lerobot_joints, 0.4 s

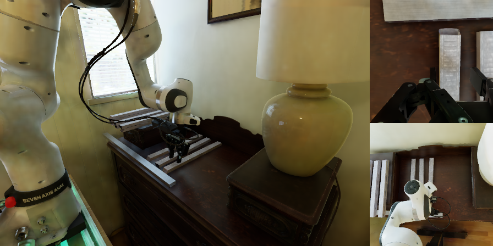R joints -32 20 28 -137 -17 144 12, 451 -15 32, -17 1 -98, 2 100 0, 51. Camera 5 -563 463, 64 69 -35, 73 -68 -1
{"j1.pos": -31.5, "j2.pos": 20.2, "j3.pos": 27.5, "j4.pos": -136.8, "j5.pos": -17.3, "j6.pos": 144.2, "j7.pos": 12.4, "grip.pos": 58}

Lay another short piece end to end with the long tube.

{"j1.pos": -30.3, "j2.pos": 23.6, "j3.pos": 25.6, "j4.pos": -136.3, "j5.pos": -20.4, "j6.pos": 146.6, "j7.pos": 14.6, "grip.pos": 57}
